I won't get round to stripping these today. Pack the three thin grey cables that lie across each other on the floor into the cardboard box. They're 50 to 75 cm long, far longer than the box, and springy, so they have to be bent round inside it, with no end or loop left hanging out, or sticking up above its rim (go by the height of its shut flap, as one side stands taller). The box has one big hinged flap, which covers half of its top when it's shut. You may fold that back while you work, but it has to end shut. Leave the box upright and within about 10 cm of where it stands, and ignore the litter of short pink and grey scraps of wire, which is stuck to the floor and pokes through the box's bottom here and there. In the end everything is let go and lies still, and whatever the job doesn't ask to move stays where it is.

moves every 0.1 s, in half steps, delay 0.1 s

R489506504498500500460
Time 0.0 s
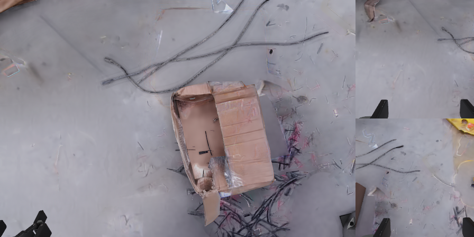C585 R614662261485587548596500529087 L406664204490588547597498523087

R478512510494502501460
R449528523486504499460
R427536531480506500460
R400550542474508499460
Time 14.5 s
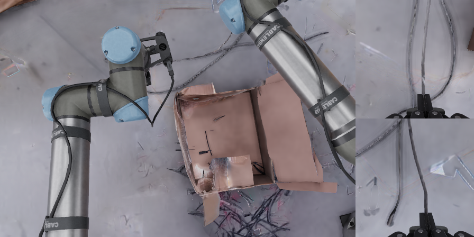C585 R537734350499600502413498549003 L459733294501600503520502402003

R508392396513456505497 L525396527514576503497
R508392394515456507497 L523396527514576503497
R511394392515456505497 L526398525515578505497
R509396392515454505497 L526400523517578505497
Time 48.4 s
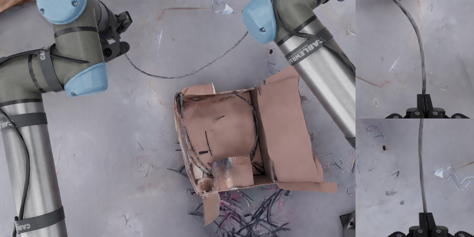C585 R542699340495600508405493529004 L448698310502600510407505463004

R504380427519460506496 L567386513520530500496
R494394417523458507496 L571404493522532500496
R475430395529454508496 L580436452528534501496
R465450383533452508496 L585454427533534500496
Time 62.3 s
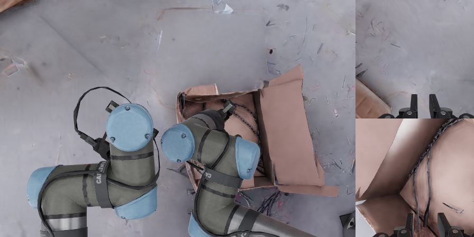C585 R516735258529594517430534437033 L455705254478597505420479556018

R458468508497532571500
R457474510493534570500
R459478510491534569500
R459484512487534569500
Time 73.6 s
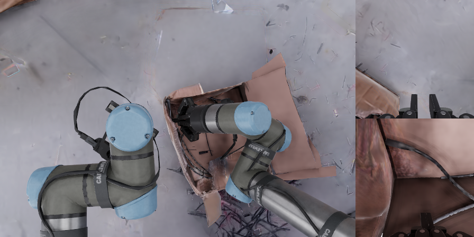C585 R478743254435575495515507401000 L455705254478597505420479556018

R504456491484492511500
R506456489486492510500
R509454487490492510500
R509454485490492510500
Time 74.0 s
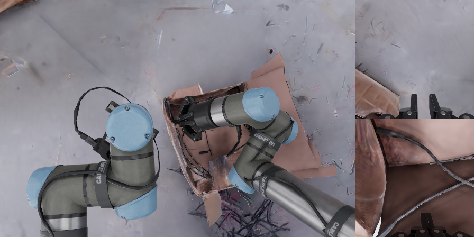C585 R479736252431570485520498402000 L455705254478597505420479556018

R509454485494492509500
R511458486497492506500
R511464488502494502500
R510468490502494500500
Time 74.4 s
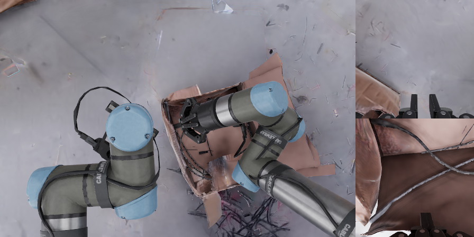C585 R481728249429567479525497403000 L455705254478597505420479556018

R505482495
R503490496
R498496502
R500496502
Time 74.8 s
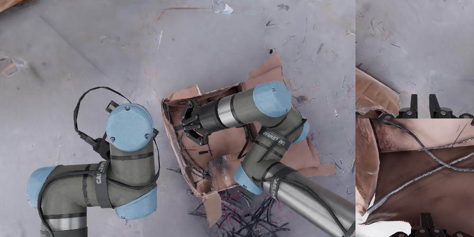C585 R481726248429567479526497404000 L455705254478597505420479556018

R500496502
R500496502
R500496502
R500496502
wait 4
R500502500 L503510496500508492500
R500504500502500500500 L505520495501514486500
R504508501504498499500 L508544489501530472500
R506514501507496497500 L513558486503542462500
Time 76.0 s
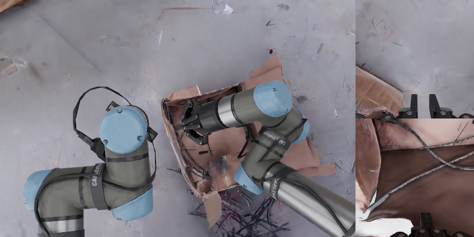C585 R481726249429567480526499404000 L456709253486599506423485562018

R508516500509494496500 L516572483507552452500
R508516502509496496500 L518572481511554451500
R508516500509496496500 L518574481515554452500
R508518502509496496500 L516574481519554453500
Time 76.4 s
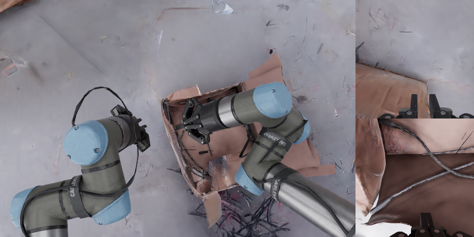C585 R483728249431570482529503404000 L458722250519597511446501584018

R506522499509494494500 L519574483520544457500
R502524500509496494500 L519576485519534463500
R496530499512498492500 L525576488514518472500
R494536499514500492500 L524576490510508480500
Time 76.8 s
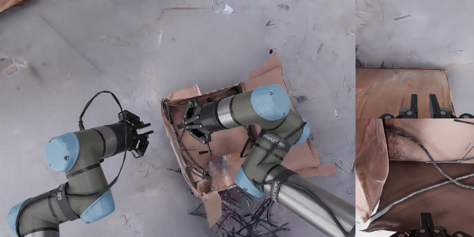C585 R483731250433573485531509405000 L462735247545588515468500595018

R492542498514500490500 L528574491505502485500
R492542498512502490500 L528572491505502485500
R492536498510502492500 L525558495504500489500
R493532497507502495500 L521544498503500493500
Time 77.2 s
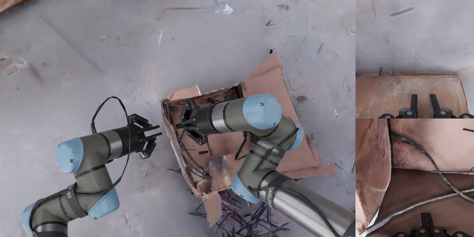C585 R481737250437577492531515406000 L467748246553583518469500595018

R495528495 L518524501
R495526495503500496500 L518516503
R495522495 L518508503
R495522495 L515508505
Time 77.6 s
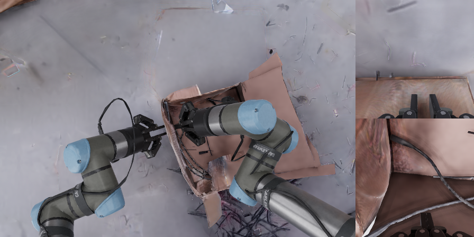C585 R480741250438578494531517407000 L470751246554582518469499595018

R495518495 L512506502
R494514497 L508506502
R496508497 L504502501
R498506498 L504502501
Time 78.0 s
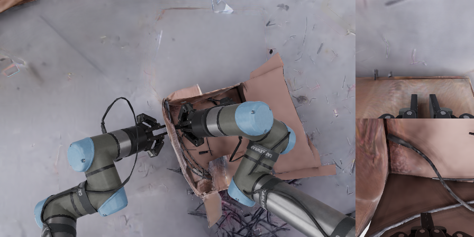C585 R480742250438578494531517407000 L471752247554582518469499595018

R500504498
R500504498
R500504498
R500504498
R500504498
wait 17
R498500500
hold
hold
R500500500
hold
hold
hold
hold
hold
hold
hold
hold
hold
hold
hold
R498502500
R498504500
R496508499502500498500
R496508501
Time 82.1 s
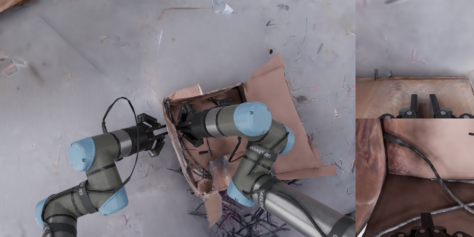C585 R479744249439579494531517407000 L472752247554582518469500595018

R496510501505500497500
R496508501
R496508501505502497500
R496510499
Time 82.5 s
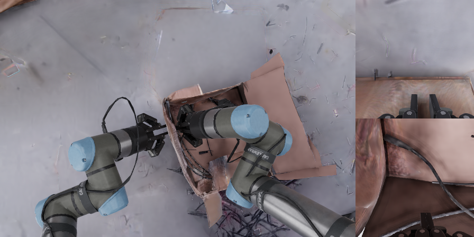C585 R479746249440580496531518407000 L472752247554582518469500595018

R494512499505502497500
R496516499
R496516499505500495500
R498516500503500494500
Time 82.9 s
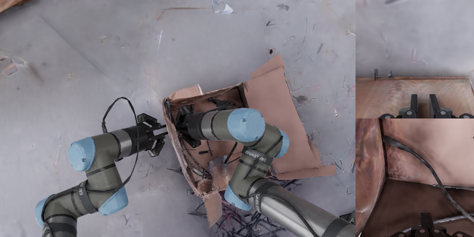C585 R478749249442581498531520407000 L472752247554582518469500595018

R498518498505502495500
R496518499503502494500
R498518500505502495500
R498518500503500494500
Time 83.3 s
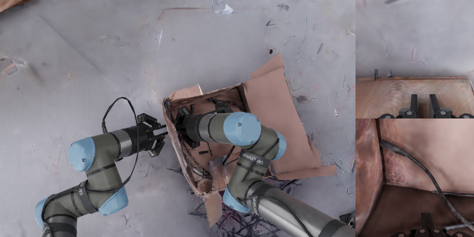C585 R478752249445583501531521407000 L472752247554582518469500595018

R498510500
R498512500503500496500
R498510502
R498512500505502497500
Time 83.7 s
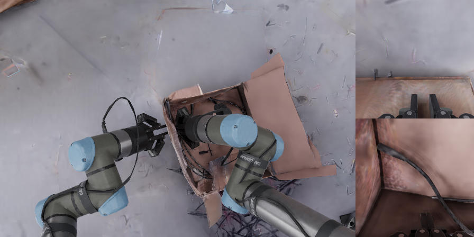C585 R478755249447585503531522408000 L472752247554582518469500595018

R498508500
R498508500503502496500
R500510500
R502512500503500496500
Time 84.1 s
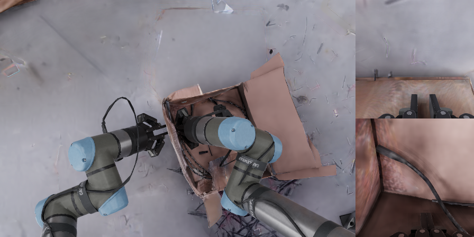C585 R478756249448585504530523408000 L472752247554582518469500595018

R500510500
R498512500503500496500
R498512502
R500508500
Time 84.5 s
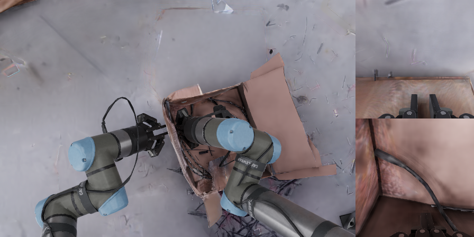C585 R478758249449586505531524408000 L472752247554582518469500595018

R496506501502500498500
hold
R494502501
R498502500502500498500
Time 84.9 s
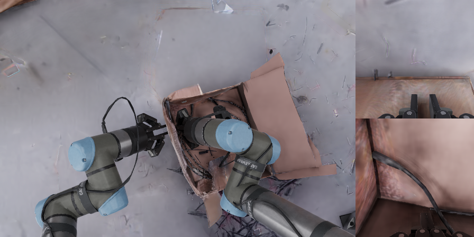C585 R479759249450586506531524408000 L472752247554582518469500595018

R494502501
R498504500
R491502502
R489504502504502499500
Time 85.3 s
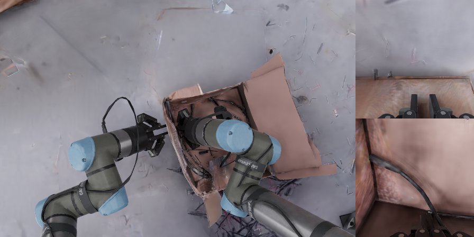C585 R478760249451587507531525408000 L472752247554582518469499595018

R496504501
R491504502
R491504502
R496502499
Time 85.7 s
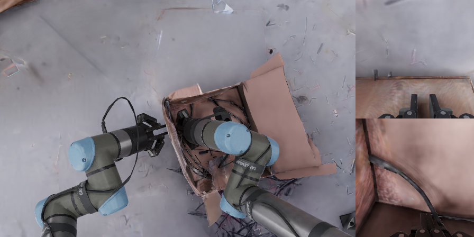C585 R479761249451587508530525408000 L472752247554582518469500595018

R491500502
hold
R493496503
R496496501
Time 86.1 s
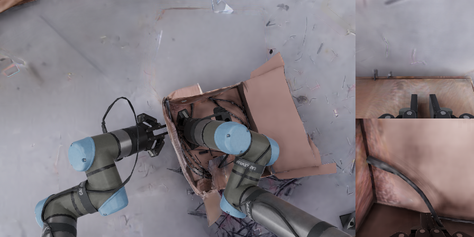C585 R479762249452587508530525408000 L472752247554582518469500595018

R491492502
R496496501
R496496501
R496496501
R496496501
R498496502
R498496502
R498496502
R502490500 L494494497500500500512
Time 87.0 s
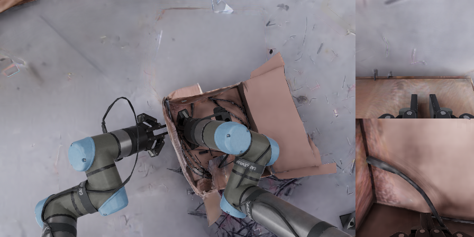C585 R479761249451587508530525408000 L472752247554582518469500595018

R506482501 L491490496500500500512
R518466499 L478474496498498502511
R527456499 L470464498496494501500
R535444499 L468450506484480507500
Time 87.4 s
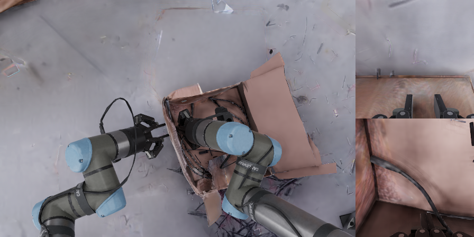C585 R481757249451587508530526408000 L469748246554582518468501595029

R535440499500500498500 L475446514475466512500
R535436497 L482440521466450518500
R535436497498500500500 L485440524462442519500
R535434497 L487438526461436521500
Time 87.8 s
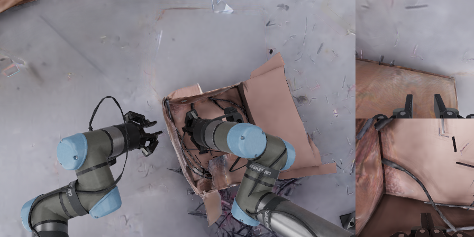C585 R487746248452587508531525408000 L465738249542590514443514581029

R535434497496500499500 L489438526465434522500
R536434495 L487436526469434525500
R536434495 L487436526471432525500
R543432498498502500500 L491444525475436524500
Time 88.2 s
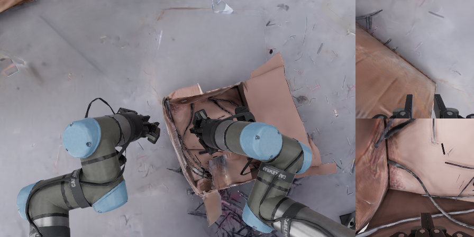C585 R494735247452588506531523408000 L463727254523597508413517547029

R553434500 L495454524479438522500
R574432506494506497500 L504474519486448518500
R590430507494506497500 L511488518489454514500
R606428512493508495500 L518502514494460509500
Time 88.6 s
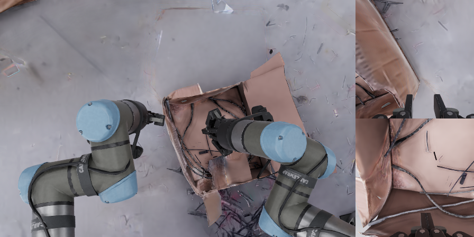C585 R506723247454589505528520406000 L464721257510599503401509512029

R610428513493508495500 L519504516494462509500
R611428515491508494500 L520506514497462507500
R610428513493508495500 L520506514497464507500
R605428514493508495500 L518506512497464507500
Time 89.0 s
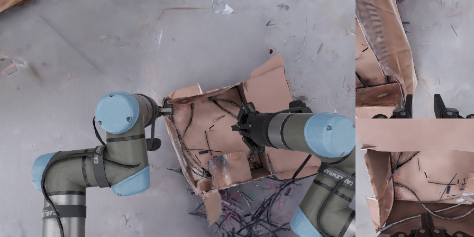C585 R526711250458591503525514404000 L468722260505600501401505488029

R601428513495508495500 L518506514497466507500
R577444511494506497500 L514504511497472506500
R554460506498504500500 L511502508499482504500
R524480503 L503500505500492502500
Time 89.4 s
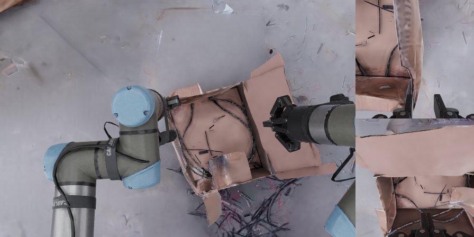C585 R540702251461592501521510403000 L471723261501600500404501471029

R510488502
R500496500
hold
hold
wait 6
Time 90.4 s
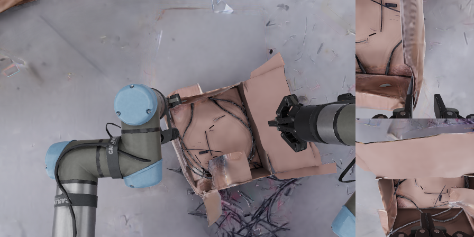C585 R542700252460592502521511403000 L471723262500600500405500469029

L500502500
L500504500
L500506500
L502508500
L502508498
L502508498
L500506498
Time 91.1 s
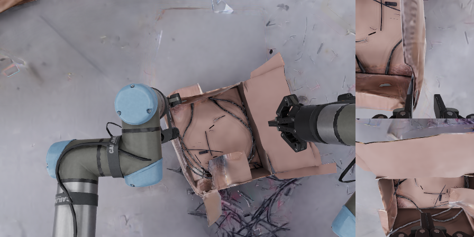C585 R542700252460592502521511403000 L471724262500600500405500469029

L502506500
L502508500
L502508498
L502508498
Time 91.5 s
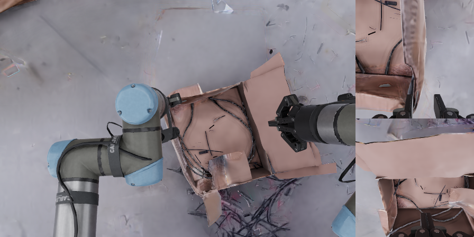C585 R542700252460592502521511403000 L471725262500600500405500469029

L502508498
L500500500
hold
L500498498
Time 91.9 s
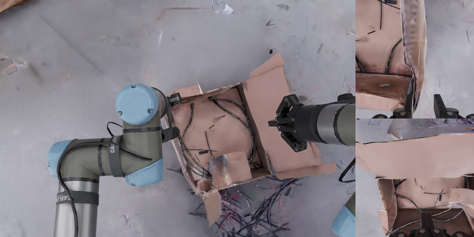C585 R542700252460592502521511403000 L471725262500600500405500469029

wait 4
L502498500500500502500
L502496500499500504500
L504496501499500506500
L504498501497500506500
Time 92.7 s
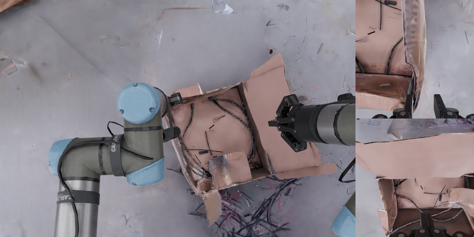C585 R542700252460592502521511403000 L471724263498600500405498469029

L504498501495500507500
L504498501495500507500
L504500501494500509500
L504500501497500507500
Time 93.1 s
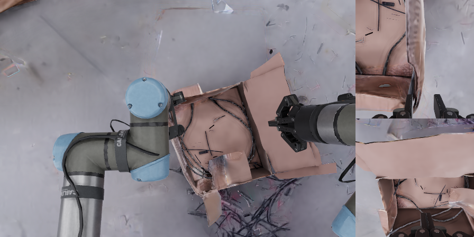C585 R542700252460592502521511403000 L472724263494600497405493470029

L504500503496500509500
L506500501497500507500
L506500501495500507500
L502502500
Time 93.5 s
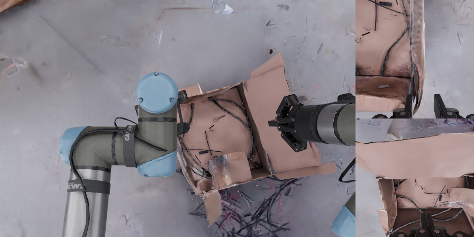C585 R542700252460592502521511403000 L472724263489599494405488470029

L500504500
L500506500499500504500
L502508500
L502508500497500504500
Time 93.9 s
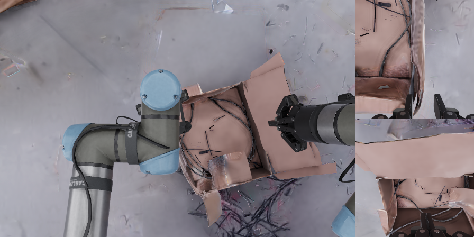C585 R542700252460592502521511403000 L473724263487599493406485470029

L502506500
L500504500
L500506500
L498506500
